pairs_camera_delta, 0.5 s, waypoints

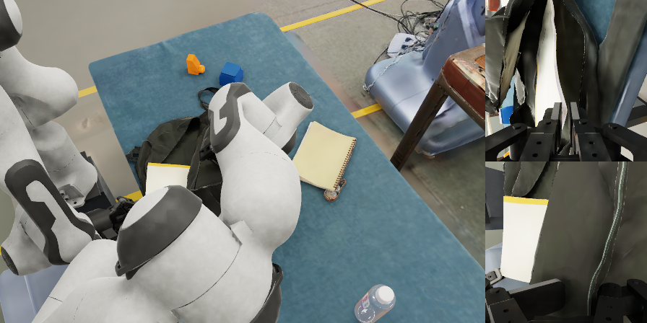R -66 6 1060, -57 43 70, 82 19 54, 0. L -268 122 1073, 63 -25 74, -34 77 55, 6. Camera 1048, 0 -54 -84

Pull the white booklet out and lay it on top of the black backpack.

R: position x=-1 y=-1 z=-2 rotation rx=-0.1 ry=+0.5 rz=-0.4 grip=-1 | L: position x=+0 y=+0 z=+0 rotation rx=+0.0 ry=+0.1 rz=+0.1 grip=-6
